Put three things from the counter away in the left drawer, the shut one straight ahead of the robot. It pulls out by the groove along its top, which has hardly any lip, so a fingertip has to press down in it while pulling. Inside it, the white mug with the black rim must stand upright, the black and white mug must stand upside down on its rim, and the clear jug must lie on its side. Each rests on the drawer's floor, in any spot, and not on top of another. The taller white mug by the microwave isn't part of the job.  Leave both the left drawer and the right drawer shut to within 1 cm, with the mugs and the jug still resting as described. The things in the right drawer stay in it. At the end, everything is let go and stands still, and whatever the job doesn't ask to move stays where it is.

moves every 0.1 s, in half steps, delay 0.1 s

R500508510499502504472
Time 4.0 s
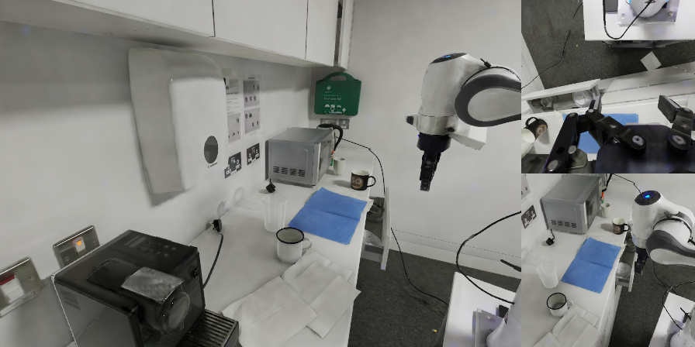C520 R620577422515598512440519423088e698524334

R502516520496506509472
R505542550490514521475
R509564576484522530485
R513590604478530542495
R515606622474536551500
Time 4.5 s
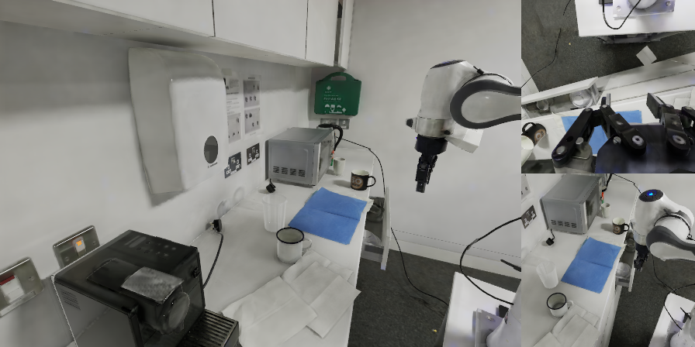C520 R621583429507599508433510427060e697523337

R515614634471538555500
R516616638471538555500
R516614638471538555500
R514616638473538553500
R520620629473538553500
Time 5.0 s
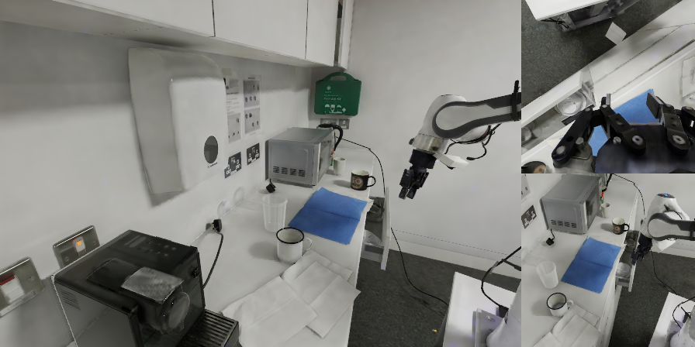C520 R624604452471595492420471447060e692518350

R523624622473540553500
R534630609473540555500
R544636599473542553500
R557642580474540551500
R546608561485526532500
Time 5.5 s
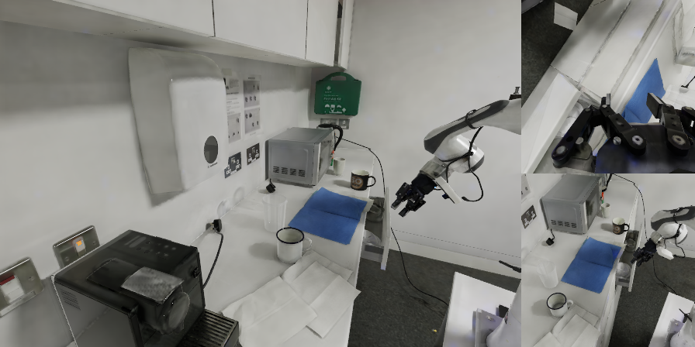C520 R629627468432572488430431481060e678515375

R553618556485526532500
R555630547480528539500
R568652540474536551500
R569668534477532546500
R557670528480526539500
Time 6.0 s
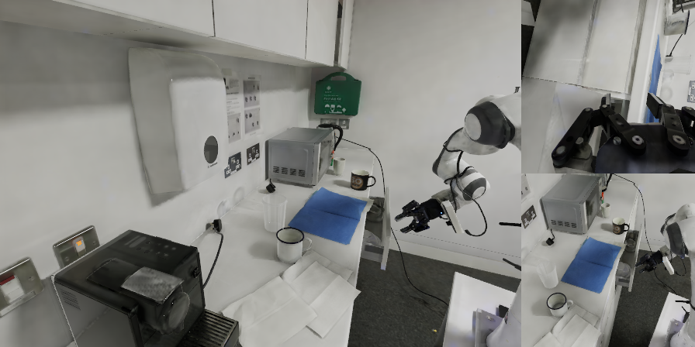C520 R638647474412548498452413506060e653526406

R524648525488514527500
R498622529494506518500
R484582528498500511500
R481550527501498506500
R489520523
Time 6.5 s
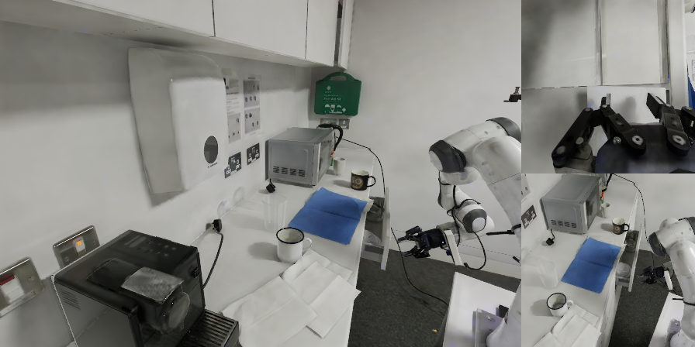C520 R643673475407537503465408518060e652550431

R497502521505500505500
R502494518505500505500
R503492514505502505500
R503492512503502505500
R502494510503502505500
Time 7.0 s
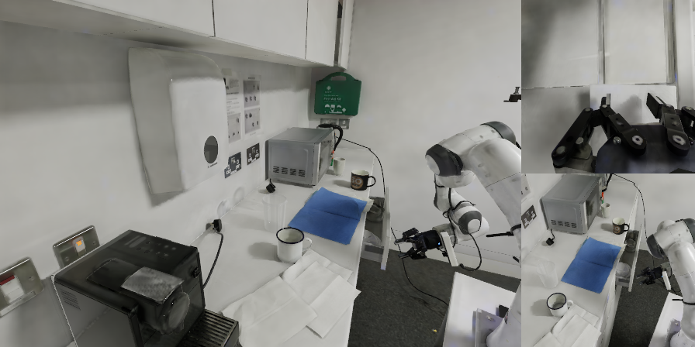C520 R642676477407537502464408517060e651553433

R502494510
R501496506
R499500504
hold
hold
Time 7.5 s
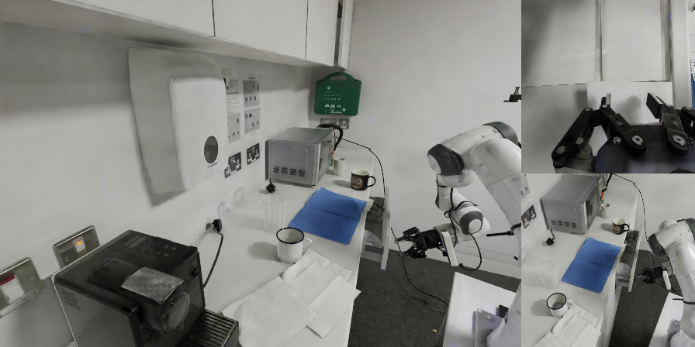C520 R642675478406534504467407516060e653553433

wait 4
R496496501
R491494504
R485492505
R479490509
R475488508
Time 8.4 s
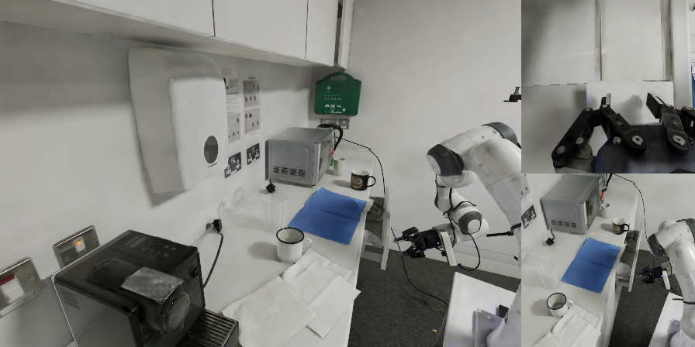C520 R641675478406534504467407516060e653553433

R474486510
R470484511
R468482513
R452482523
R431482532
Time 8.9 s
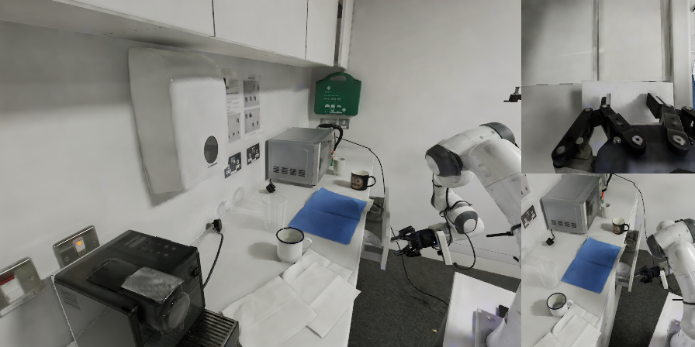C520 R638674480406533503467407514060e651553433

R409482543495502497500
R394482550495502497500
R392482550495502497500
R400482547495502497500
R418482539493502497500
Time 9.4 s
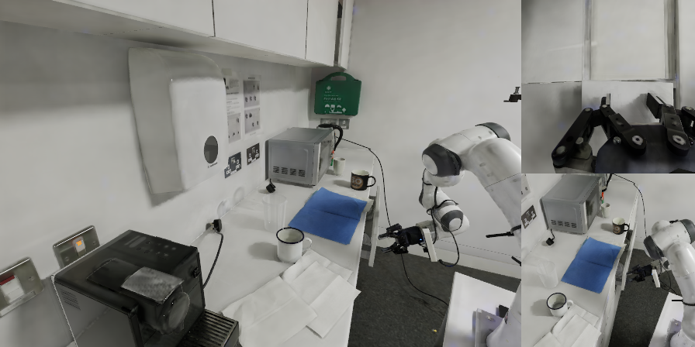C520 R626674486406533503467406514060e647553431

R437484530493502497500
R456488524493504495500
R467490519495504495500
R475490516495506495500
R477490515495506495500
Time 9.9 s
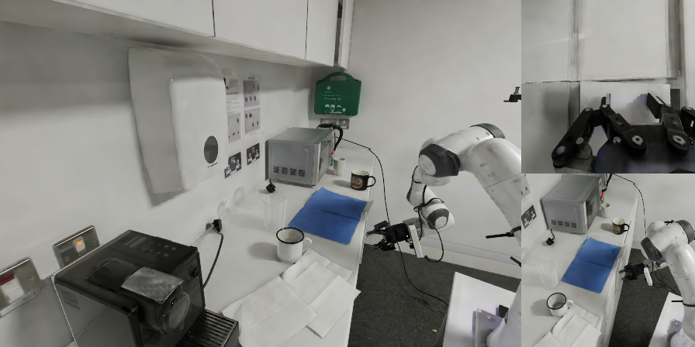C520 R616674490406533502468406514060e644553430

R477490515495506495500
R475490516495504495500
R479490515495504495500
R480490513495504495500
R484490512495506495500
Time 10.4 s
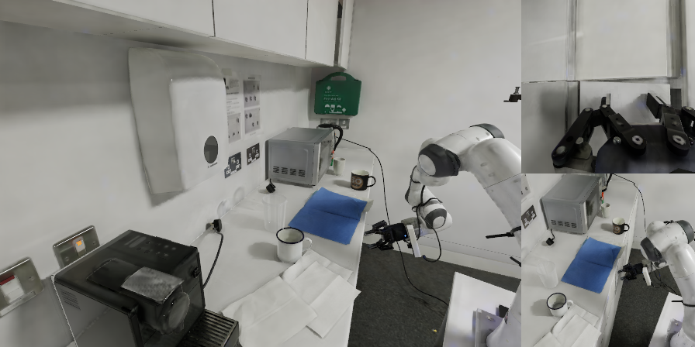C520 R614674491406533502468406513060e643553430

R486490511495506495500
R486490511495506495500
R486490509495504495500
R487490507495504495500
R489490505
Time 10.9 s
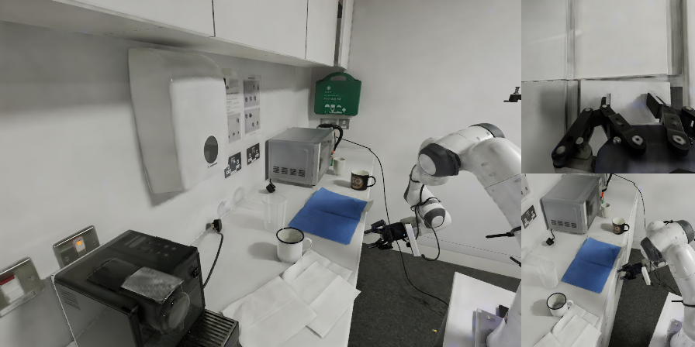C520 R614674492406534503467407515060e643552430

R492492502
R492492502
R492492502
R492492502
R501490496
R508488492
R526484478
R545480461
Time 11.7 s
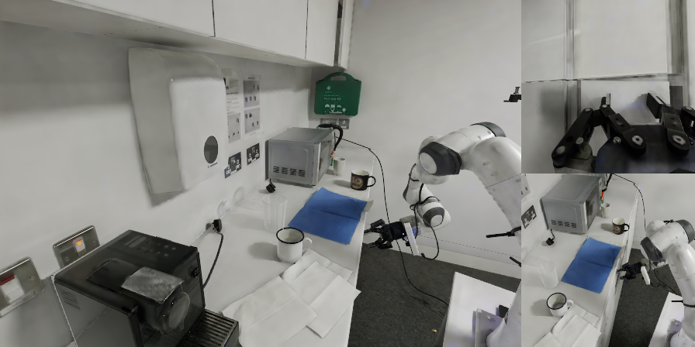C520 R613673492406535504466407516060e643551429

R538474442
R530470424
R503462411
R483460403
R470466412504496499500
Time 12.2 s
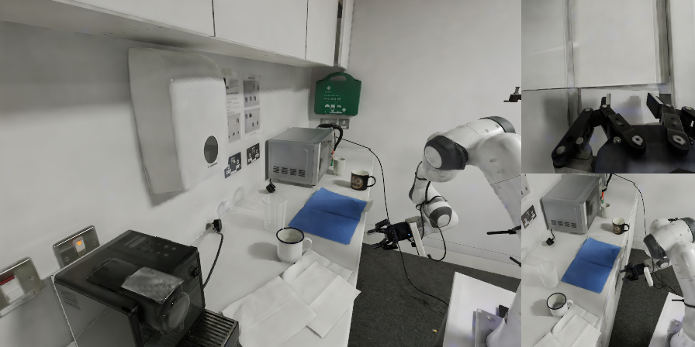C520 R615669485406534505467407519060e644546426

R463474424506494499500
R472484447506496499500
R482492465506498499500
R495498479506500499500
R505500485506500499500
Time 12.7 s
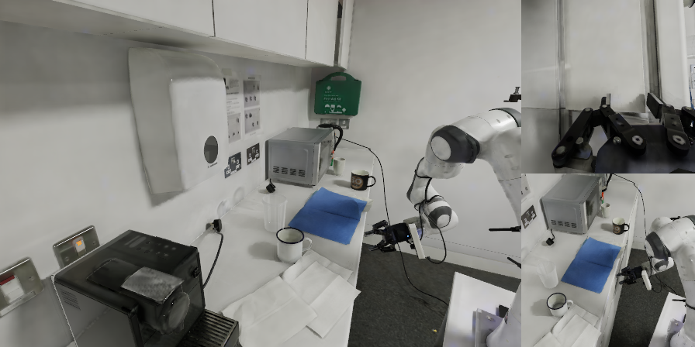C520 R608665476406534503467408519060e643539419

R512502487506500499500
R512502487506500499500
R512502487506498499500
R512502487506498499500
R510500490
R509498494
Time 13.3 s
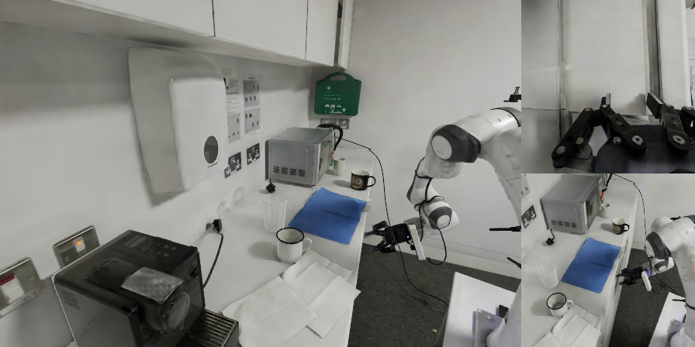C520 R608665475406535503467407518060e643539419

R507498496
R506498499
R506498501
hold
hold
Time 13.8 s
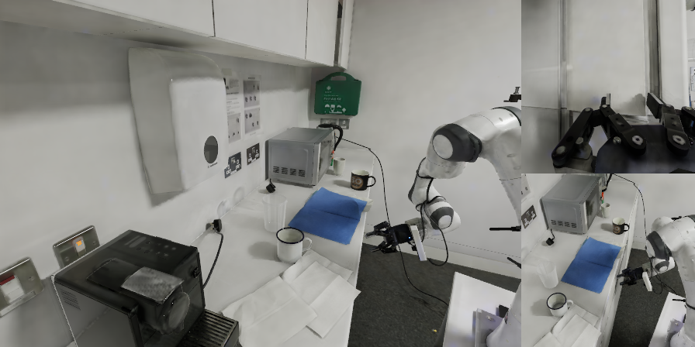C520 R608665475406535504466407516060e643538419

hold
hold
hold
hold
hold
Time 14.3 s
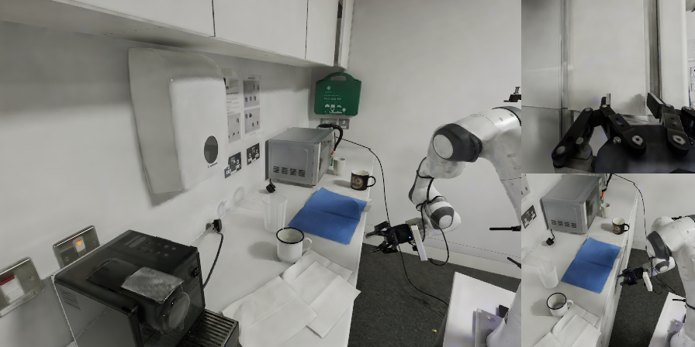C520 R609665474406535503466407516060e644538419

R493500504
R489500506
R483500508
R478502511
R472502512
R468504513
R468506513
R470508515
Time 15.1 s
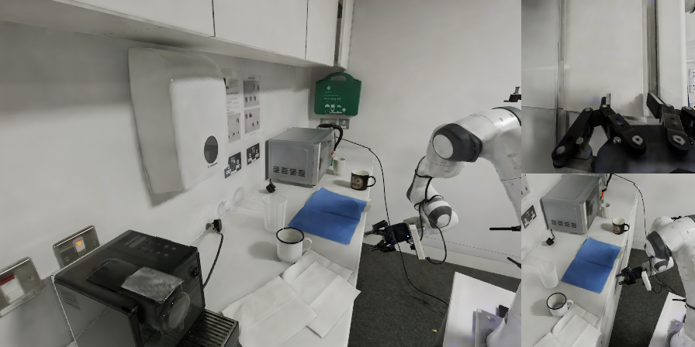C520 R607664475406534502466407515060e643538419

R476510513
R480510513496506499500
R484510512495506497500
R486512511495506497500
R486510511495506497500
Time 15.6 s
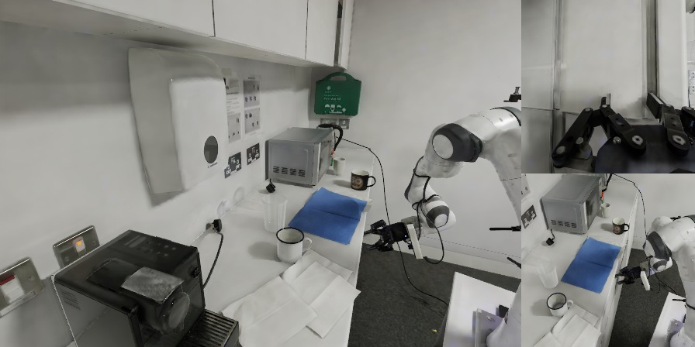C520 R605664476406534502467407514060e643538418

R486510509496506499500
R487508507
R491508504
R497506503
R498506502
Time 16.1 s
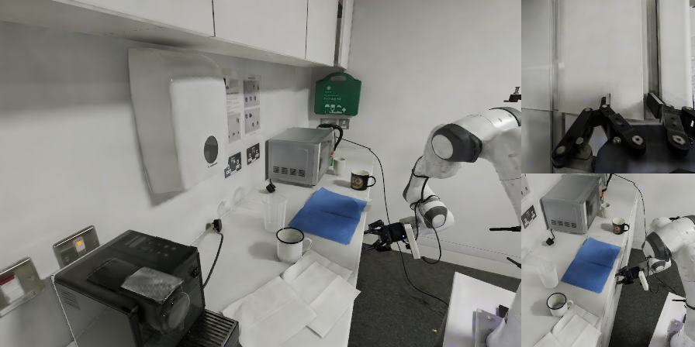C520 R603665477406535504466407516060e642538418

R498506502
R498510502
R500512502
R500518502
R502522502
R502530500
R504536499
R511532495
R521532491
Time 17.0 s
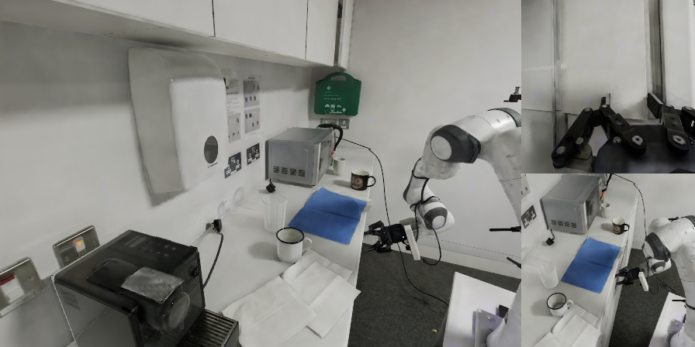C520 R604666477406535504467407517060e642539419

R541532483
R559534473
R587532458
R615532446
R636532437503496495500
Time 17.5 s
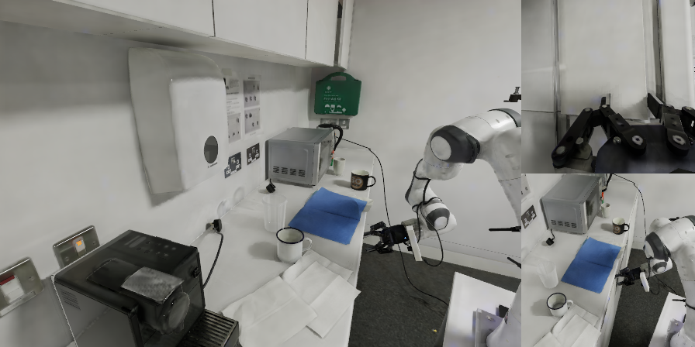C520 R606666475406533504468407518060e643539420

R647532431503498495500
R648532430503498493500
R645532431503500493500
R641532434503500493500
R637532435505500493500
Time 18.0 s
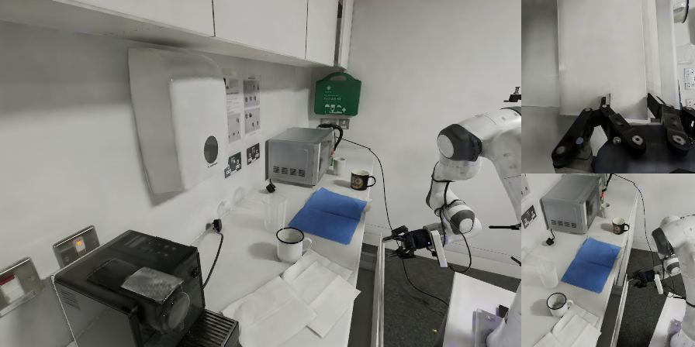C520 R625666466405532503469407518060e651539422

R634532438505498493500
R634532438503498493500
R632532438503498493500
R632532438503498493500
R620532443503498493500
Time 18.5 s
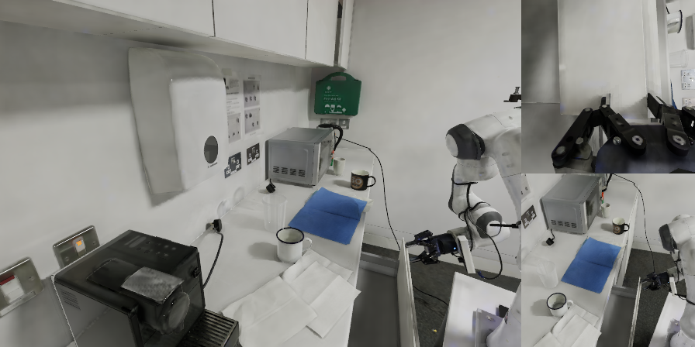C520 R643666458405532504469407518060e659539424

R611532447503498493500
R589532458503498493500
R570532466503498495500
R552532476503496495500
R539532481503496493500
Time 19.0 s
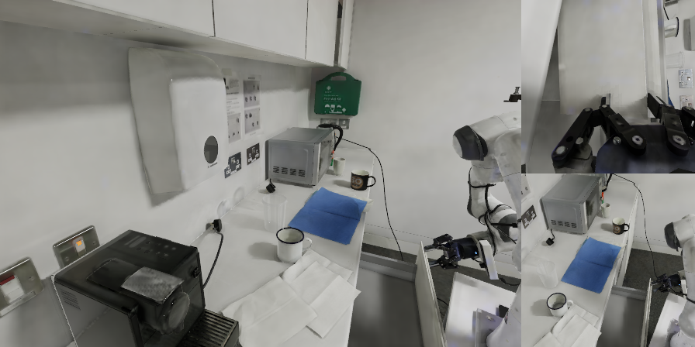C520 R656666452406532505469407518060e665540425

R533532484501494494500
R531532485501494494500
R531532485501494494500
R531532485501494494500
R531532485501494494500
R531532485501494494500
R528522488503496493500
R526512488503496493500
R519482494503496493500
R512454499503496493500
R522410518503496493500
R528368535505496497500
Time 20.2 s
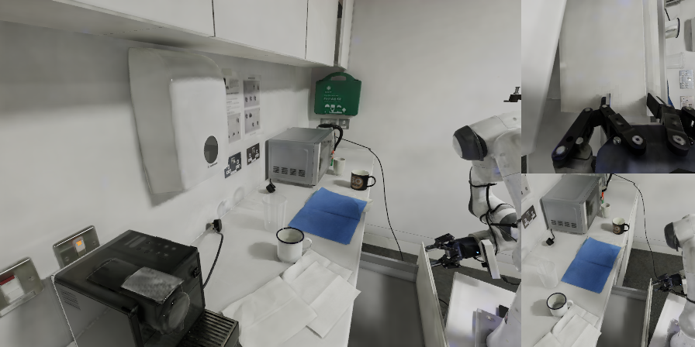C520 R658665452406534505467407517060e665539424

R537346566530494495500
R544342589554492496500
R546354607574492494500
R545370613589490493500
R537398623599492493500
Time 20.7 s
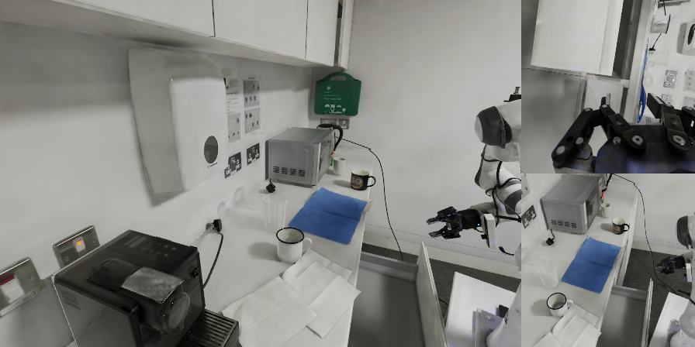C520 R664641469407536511463407493060e668527411

R529420633601498494500
R513454644601504494500
R499478654600510496500
R489504664600516496500
R483524672598520497500
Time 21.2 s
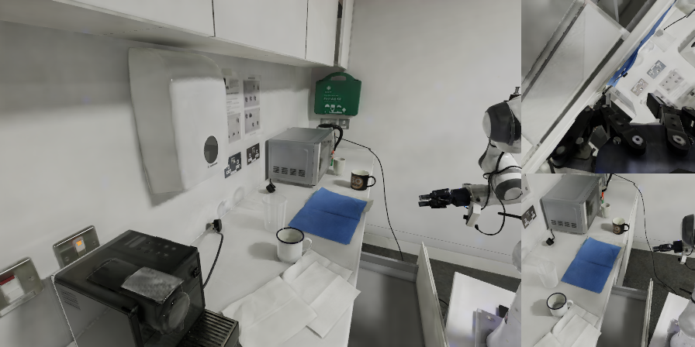C520 R666626498410525535459429443060e670527410

R481536674598522497500
R482540676598522497500
R484534669594520498500
R488530660590518499500
R495524636580516499500
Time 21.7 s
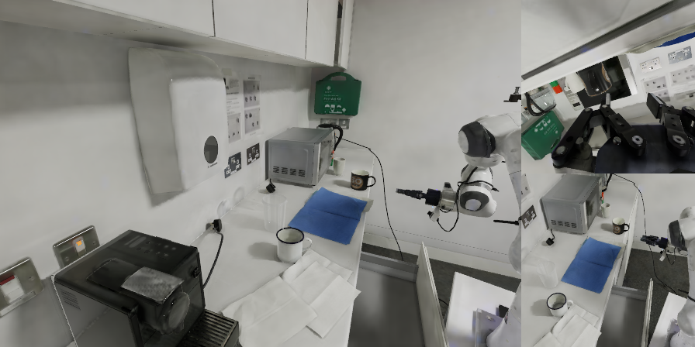C520 R659629531419498558446468423060e669541425

R499522615571512499500
R504516583555508498500
R509512557543506499500
R513508530530502497500
R515504511522500497500
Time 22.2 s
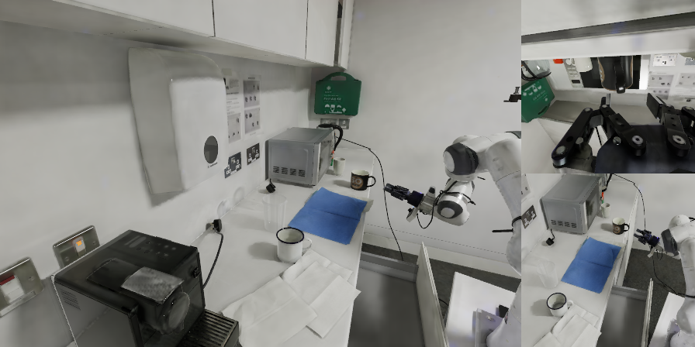C520 R656632550424479561439492421060e670557437

R515502501518500496500
R513500495516500497500
R513502493514500497500
R510502492514500499500
R510506492510500500500
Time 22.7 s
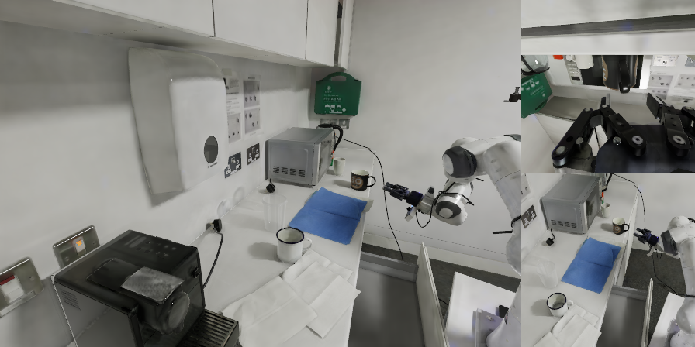C520 R657632552424476560439496421060e671560438

R507506494508498498500
R503504497
hold
R494498501
R494498499
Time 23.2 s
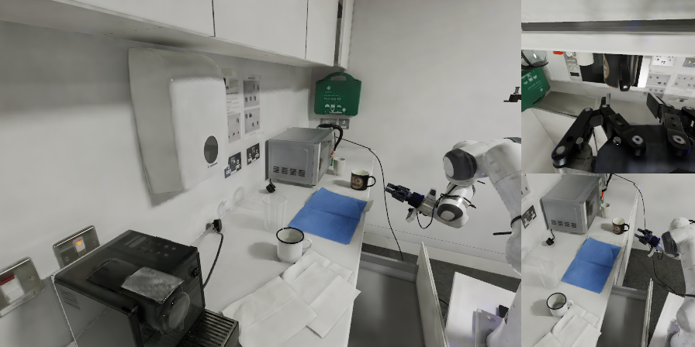C520 R659633551424474559438500421060e672562439

R495500497
R497502497
R497502497
hold
hold
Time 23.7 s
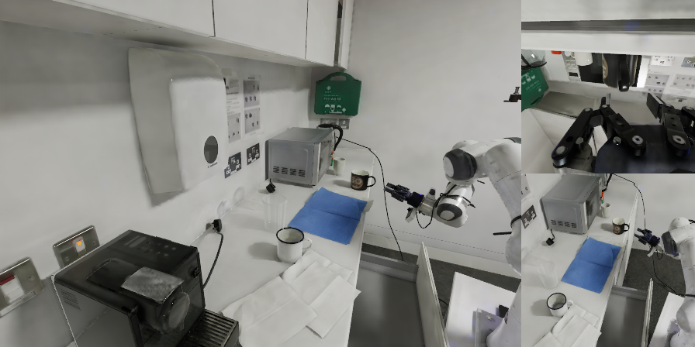C520 R658632551423474559439501421060e672562439

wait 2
R488500511498504500500
R476502520
R455500537498508500500
R438498553498510500500
R441492556500510500500
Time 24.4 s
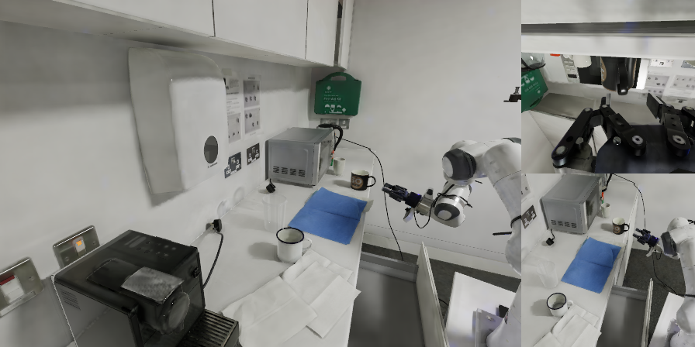C520 R655633553423474559439500421060e671563439

R450488550500508500500
R470490539500506500500
R487492532500506500500
R499496523500506502460
R502500520498506502460
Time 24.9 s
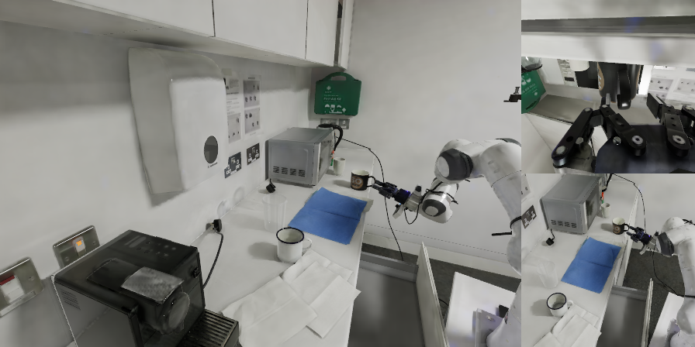C520 R646631558424475559438501421059e668563439

R503502516498506502460
R503504516498506502460
R503504516498506502463
R503504516498506502473
R501504512498504502482
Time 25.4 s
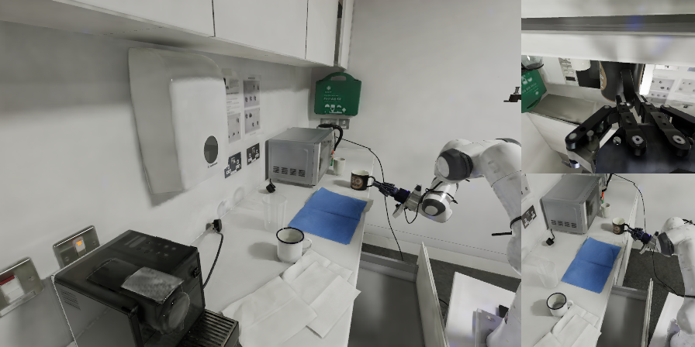C520 R646631559424474560438501422018e668563439

R500504510498504502482
R499504506498502500482
R501504504
hold
hold
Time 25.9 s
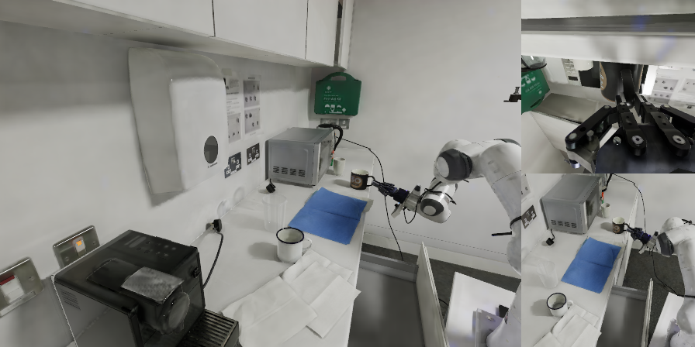C520 R646631561426474562436500423018e667563439

hold
R500494498
R500484498
R500458498
R500434498
R499424496
R500418492
R499428486
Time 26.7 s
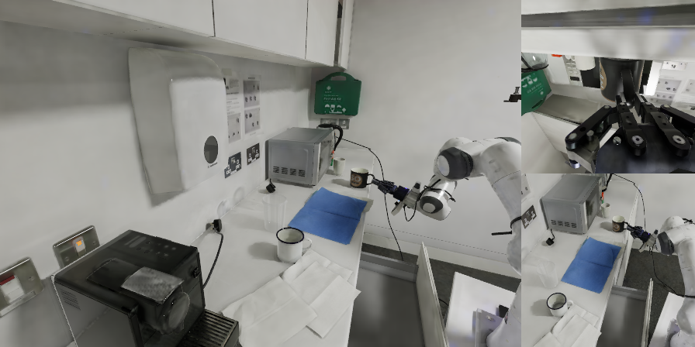C520 R646628563426475563435500424018e667561439

R498444480
R497458476
R497464476
R497466476
R497464478
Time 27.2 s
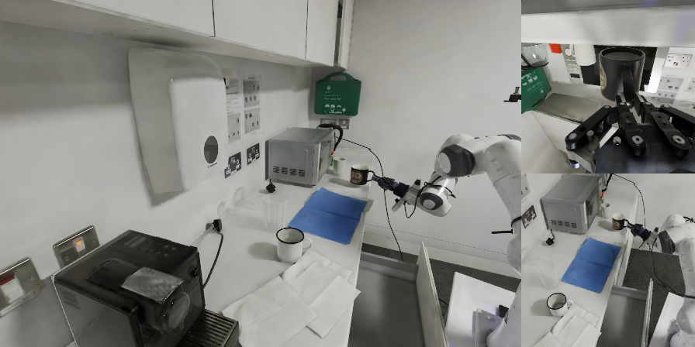C520 R646625563427476563435499424018e667559437

R498464480
R499470484
R499480488
R498494492
R499502496
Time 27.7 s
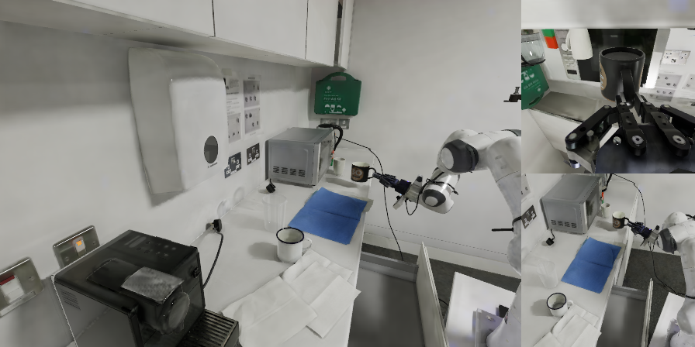C520 R646619561426475562436500423018e667555436

R500506500
R500506502
R501504504
R499504504
R499504506e491510506
R498502492496496501490
R498498480488494503490
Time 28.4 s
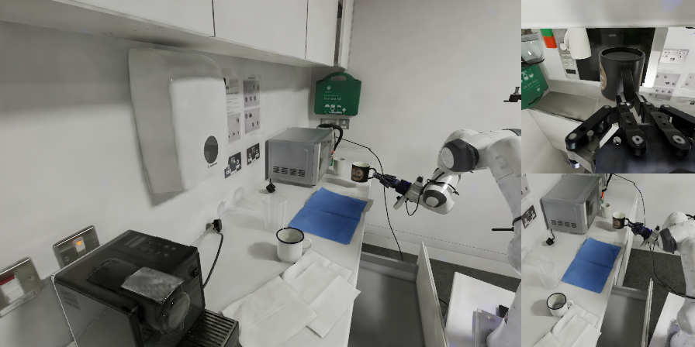C520 R646620560425475562436499423018e666554435

R492490444469486507490
R488482408451478509490
R483464369431470511490e510382414
R482448342419466512490e513364393
R482438326412464511490
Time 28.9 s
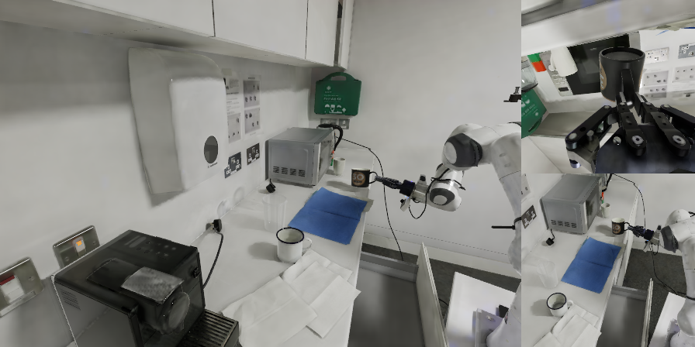C520 R643620548417486554449477417018e666547430

R483438319408466512490
R478444318408468510490
R472452320407470506490
R465460323408474500490
R462466326407476496490
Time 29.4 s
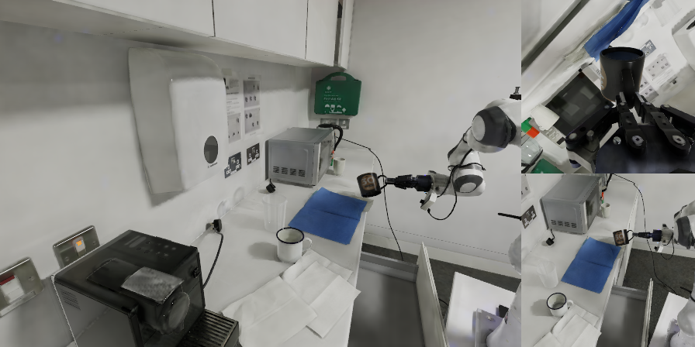C520 R640612516405506531474430433018e668529412

R459470331409480487490
R459474331412482483490
R455480334414486474490
R454484336415488468490
R450490337418490461490
